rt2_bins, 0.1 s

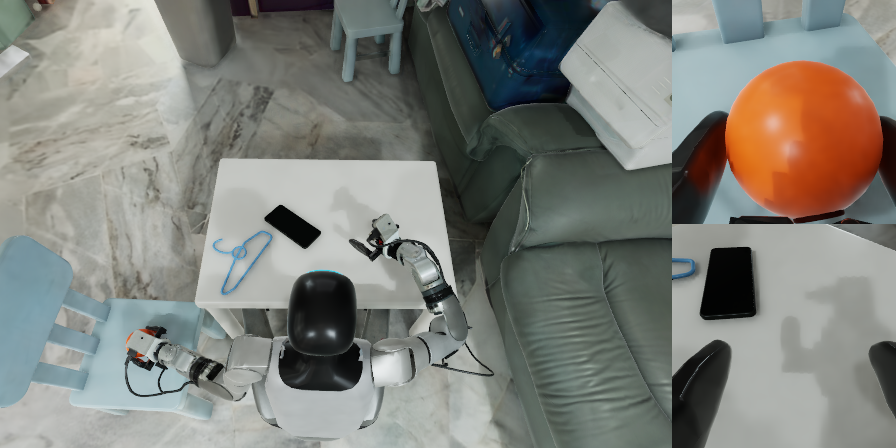R 363 -92 536, 62 68 -40, 73 -68 -2, 78. L 80 511 338, 28 83 -48, 95 -31 2, 75. Camera -141 -17 1464, 49 0 -87, 5 -100 2

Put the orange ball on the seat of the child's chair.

0 131 146 124 125 132 132 0 128 128 127 128 128 127 143
